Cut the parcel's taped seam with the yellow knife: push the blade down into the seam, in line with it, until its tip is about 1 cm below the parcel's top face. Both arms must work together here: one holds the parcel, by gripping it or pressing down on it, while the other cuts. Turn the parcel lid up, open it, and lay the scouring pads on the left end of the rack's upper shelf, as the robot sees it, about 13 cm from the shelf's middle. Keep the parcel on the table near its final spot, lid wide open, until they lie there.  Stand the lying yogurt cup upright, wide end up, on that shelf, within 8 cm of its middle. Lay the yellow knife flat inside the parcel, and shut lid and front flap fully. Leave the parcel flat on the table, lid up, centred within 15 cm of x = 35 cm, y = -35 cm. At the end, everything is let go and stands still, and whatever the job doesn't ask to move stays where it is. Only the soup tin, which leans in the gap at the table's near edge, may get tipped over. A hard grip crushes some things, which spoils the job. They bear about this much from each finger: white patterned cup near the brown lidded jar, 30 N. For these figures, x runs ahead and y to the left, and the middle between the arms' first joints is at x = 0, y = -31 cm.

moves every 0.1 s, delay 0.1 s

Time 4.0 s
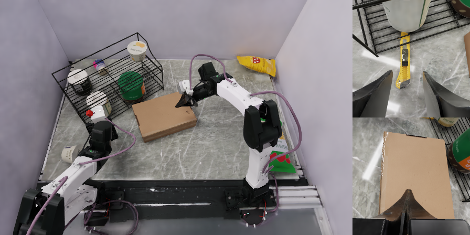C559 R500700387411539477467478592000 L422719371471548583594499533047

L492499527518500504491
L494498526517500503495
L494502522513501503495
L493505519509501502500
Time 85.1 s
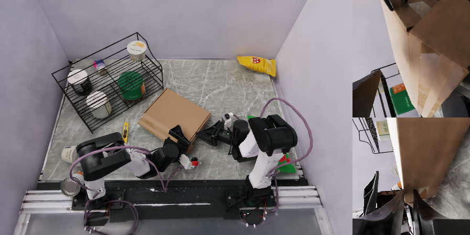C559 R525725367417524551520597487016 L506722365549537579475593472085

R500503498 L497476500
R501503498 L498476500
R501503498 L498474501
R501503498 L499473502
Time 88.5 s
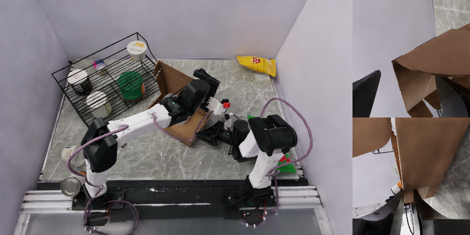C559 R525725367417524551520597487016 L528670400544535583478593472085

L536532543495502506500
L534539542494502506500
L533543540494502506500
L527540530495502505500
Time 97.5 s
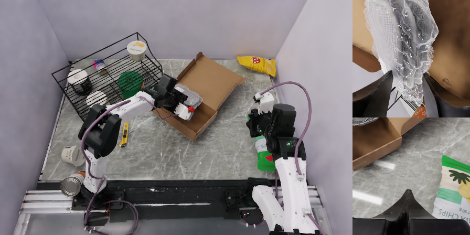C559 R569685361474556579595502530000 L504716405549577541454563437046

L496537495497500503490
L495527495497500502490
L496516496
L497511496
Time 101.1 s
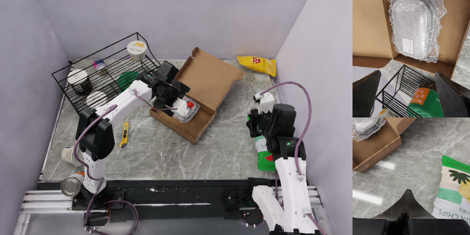C559 R569685361474556579595502530000 L500700395543586527445549432085

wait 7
L504506505502499499500
L507512510502498499500
L511525515502497499500
L515535520502496499500
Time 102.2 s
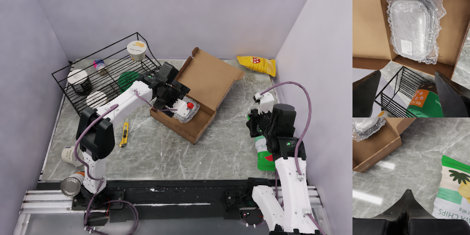C559 R569685361474556579595502530000 L500703396542586527445549432085

L515541519502495499500
L514541517502496500500
L512533516503496499500
L512525516505497498500
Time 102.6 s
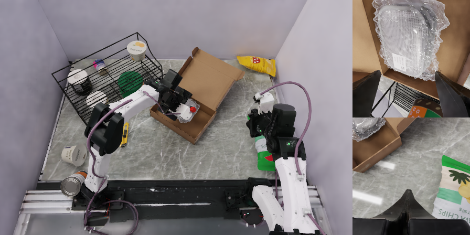C559 R569685361474556579595502530000 L503717399541588525445546430085

L512517518510497494500
L513513520514497491500
L512511519513497492500
L513504520511497493500
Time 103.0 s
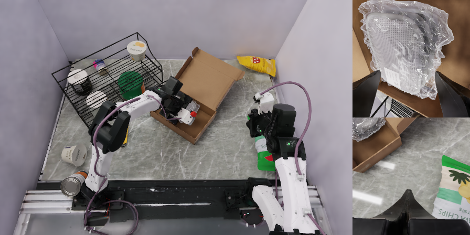C559 R569685361474556579595502530000 L505727401543586528446550432085

L514497522511497493500
L513498520509497494500
L511502517507497496500
L509505515505497497500
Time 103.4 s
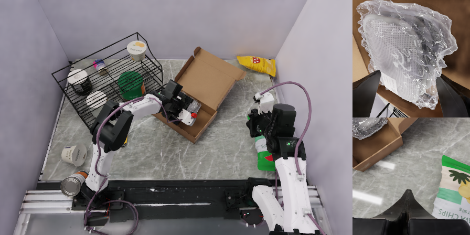C559 R569685361474556579595502530000 L508730405547582534449556435085

L508507513504497498500
L507507512503497499500
L505505510502497499500
L505505509502498500500
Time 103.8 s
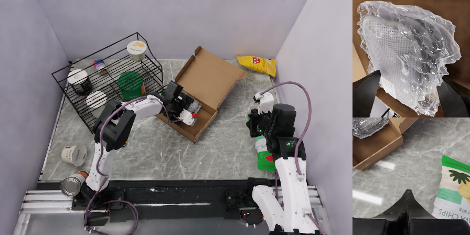C559 R569685361474556579595502530000 L509732407548580535450558436085

L504506508502498500486
L503506508502498500486
L502504506501498500462
L500502503500497501468
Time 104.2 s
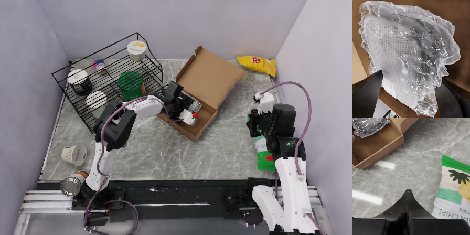C559 R569685361474556579595502530000 L510732408549579537450560437075

L497497499498498502460
L494494495496498504460
L491484490495498504460
L488474486495498505460
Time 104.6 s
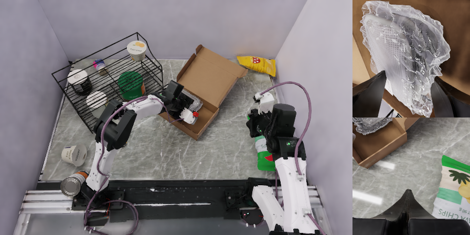C559 R569685361474556579595502530000 L511731409550578538451561438066

L485457483495498505460
L483439480495498505460
L488430486498498502460
L495426495503498498460
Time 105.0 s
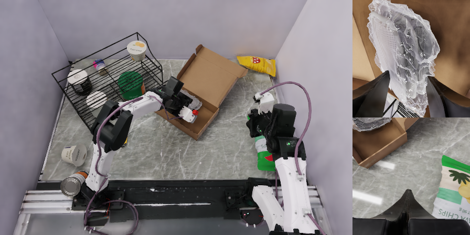C559 R569685361474556579595502530000 L508725405546582533448555435054

L499438501506498496460
L501451502506498496460
L500461501506498497490
L500465502505498497490
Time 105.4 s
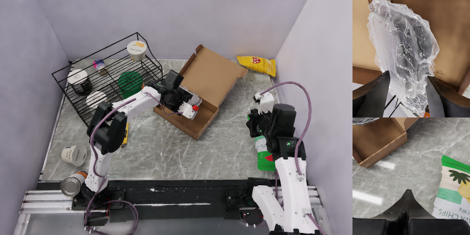C559 R569685361474556579595502530000 L507717404545583533448554434054

L502463503506498496490
L502462504507498496490
L503464505507498495490
L502470504506498496490
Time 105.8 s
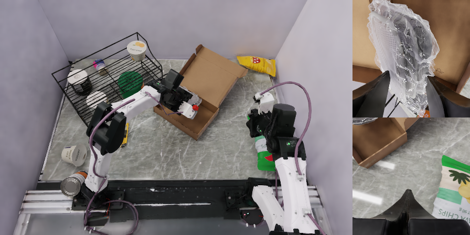C559 R569685361474556579595502530000 L507714404545583534449555434054

L501483504503499498490
L501498502
L500509500
L499514498
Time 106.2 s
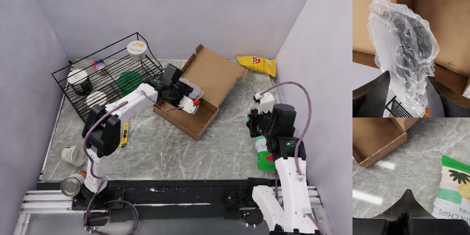C559 R569685361474556579595502530000 L508704406548578539452561437054

L499514498
L500513499
L499513499
L500512499
L500511499
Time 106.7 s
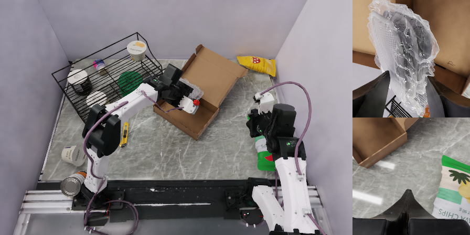C559 R569685361474556579595502530000 L508705406548579539452561437054

L500508499
L500504499
hold
hold
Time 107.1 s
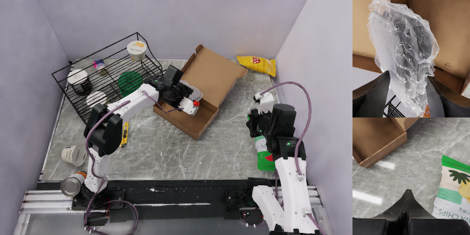C559 R569685361474556579595502530000 L508707405547580538451559436054

hold
L491489496502493499490
L482478493503486498490
L466456486506476497490
L455427482511468495490
L441410480516466493490
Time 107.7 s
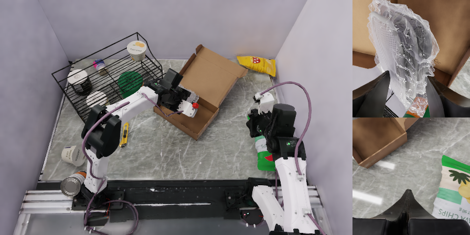C559 R569685361474556579595502530000 L502708402540582541457556429054

L429410478516466493490
L414435478512469496490
L405458479508471498490
L396476481505472501490
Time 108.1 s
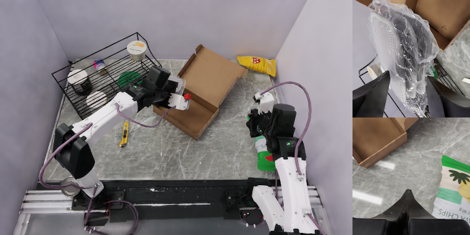C559 R569685361474556579595502530000 L486682395532572562480569431054

L392482482504472501490
L395478480506474501490
L399476478507475500490
L400478486507473500490
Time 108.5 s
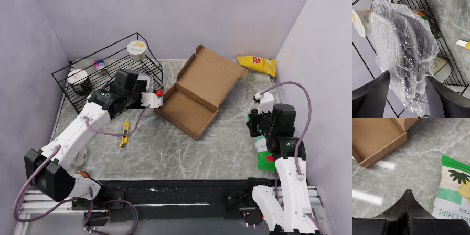C559 R569685361474556579595502530000 L454677389514569571498571430054

L401482494507471500490
L414495510502467499490
L427507521497463498490
L442513535495463496490
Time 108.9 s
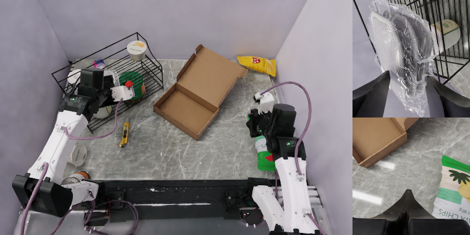C559 R569685361474556579595502530000 L425673388492567574520574436054

L448510546496463496490
L460508541499473496490
L471509533501483496490
L482513520501492496490
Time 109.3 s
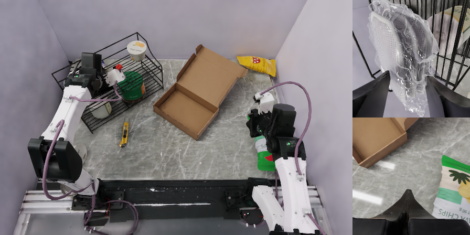C559 R569685361474556579595502530000 L412683401474575561541566437054

L488513517502496496490
L490509514504497497490
L492507510505497499490
L493505506504498500490
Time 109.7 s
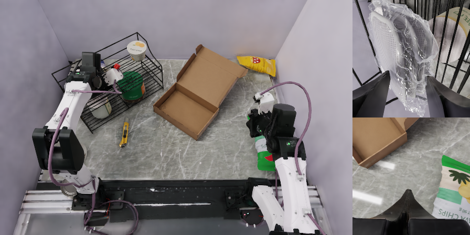C559 R569685361474556579595502530000 L410689404474577558545563436054

L493505503503498500490
L493501503503498500490
L493500504503498500490
L493499504503498500509
